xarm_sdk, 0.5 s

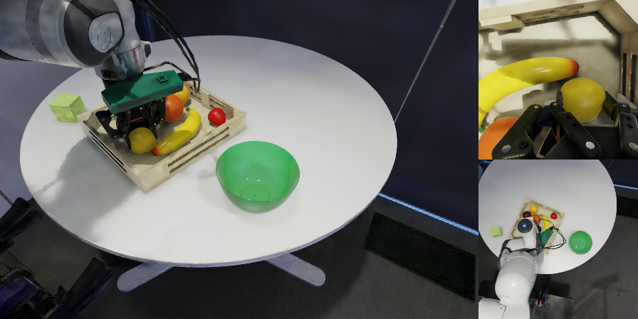R 532 4 33, -2 0 -100, -94 35 2, 58. Camera 246 -438 444, 60 38 -70, 54 -84 1
arm.set_servo_cartesian([532.1, 4.0, 33.5, 179.0, -0.5, -110.6])
arm.set_gripper_position(557)

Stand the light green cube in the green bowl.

arm.set_servo_cartesian([537.5, 6.6, 40.6, 179.9, 0.0, -108.6])
arm.set_gripper_position(761)
